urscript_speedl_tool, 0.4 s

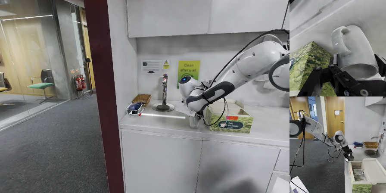R 342 455 892, 36 87 35, -70 0 72, 69. Camera 535, -1 31 95, 100 2 0

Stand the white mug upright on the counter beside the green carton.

speedl(in_tool([0.000, -0.001, -0.001, 0.00, -0.01, 0.00]), a=5)
rq_move(1)
